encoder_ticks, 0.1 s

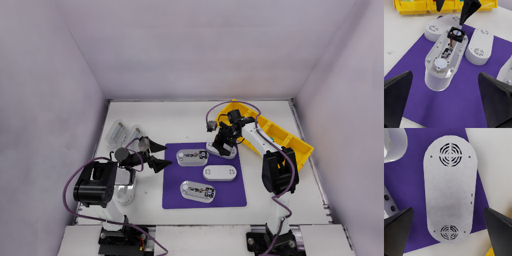R joints 18 122 97 -48 -24 -51, 420 -121 64, 13 47 -88, 96 -29 -1, 90. L joints 0 103 27 79 68 -14, 330 150 127, 38 -92 1, -91 -37 21, 85. Camera -83 6 989, 55 3 -84, 4 -100 -1
2252,3436,3156,1499,1779,1469,90,2052,3225,2356,2946,2823,1888,85

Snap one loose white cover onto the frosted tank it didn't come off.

2257,3461,3136,1547,1782,1478,91,2052,3225,2356,2946,2823,1888,87
